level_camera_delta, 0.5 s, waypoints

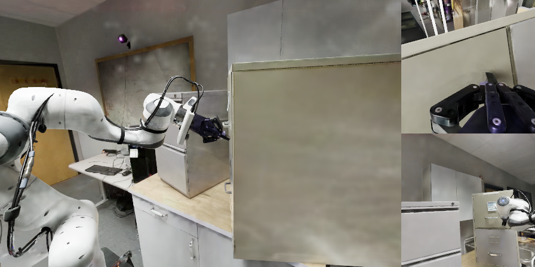R 96 192 701, 89 45 -10, -40 86 32, 0. Camera 695, -1 24 97, 100 5 0

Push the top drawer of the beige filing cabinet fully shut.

R513500501499500500500
